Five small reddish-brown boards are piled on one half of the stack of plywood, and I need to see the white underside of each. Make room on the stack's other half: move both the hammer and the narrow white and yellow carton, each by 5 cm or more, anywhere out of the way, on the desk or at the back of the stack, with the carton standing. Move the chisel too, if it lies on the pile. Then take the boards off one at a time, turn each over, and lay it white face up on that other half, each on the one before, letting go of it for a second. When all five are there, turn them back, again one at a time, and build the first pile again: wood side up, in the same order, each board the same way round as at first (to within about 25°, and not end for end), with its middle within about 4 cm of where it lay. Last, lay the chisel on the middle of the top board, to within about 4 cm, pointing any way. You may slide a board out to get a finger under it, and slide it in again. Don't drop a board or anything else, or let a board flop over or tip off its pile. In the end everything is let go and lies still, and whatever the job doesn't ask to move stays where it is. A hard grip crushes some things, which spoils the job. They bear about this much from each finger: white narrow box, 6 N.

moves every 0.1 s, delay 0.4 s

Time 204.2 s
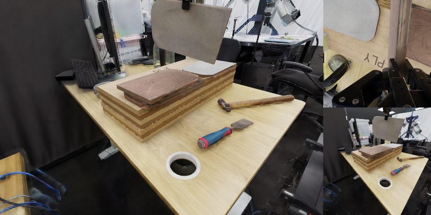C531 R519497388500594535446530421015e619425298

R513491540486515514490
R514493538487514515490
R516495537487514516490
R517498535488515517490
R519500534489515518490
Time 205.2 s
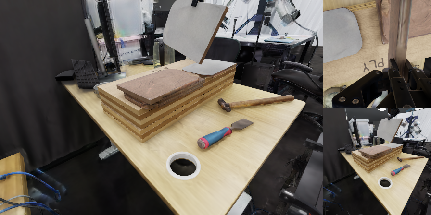C531 R529496406467594500421473446015e618426307

R532512513495517520490
R534512508496518521490
R536512505497518521490
R537513503498519521490
R537513501499519520490
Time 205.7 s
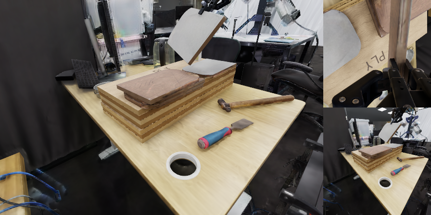C531 R537503414442581497423444470015e622426308

R537513500500519520490
R536514499500518520490
R535514500501519520490
R534515501502519520490
R533516502504520520490
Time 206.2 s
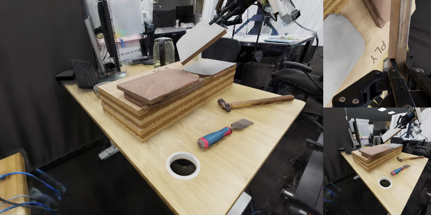C531 R548513416423563509437423491015e626426305

R532516503505519520490
R530516504505519519490
R528516507506519519490
R526519512507520519490
R525522515508520518490
